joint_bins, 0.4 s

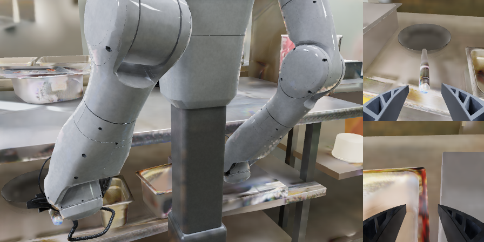R joints 65 84 -113 -61 5 -25 -9, 253 -81 102, 85 21 -49, 21 -98 -7, 41. L joints 142 -100 -111 -84 -6 -27 -14, 108 315 166, 82 21 -54, 25 -97 0, 53. Camera -618 240 575, 90 -31 -29, -32 -95 0

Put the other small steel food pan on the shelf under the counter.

79 110 129 75 124 130 120 114 128 128 128 128 128 128 128 154
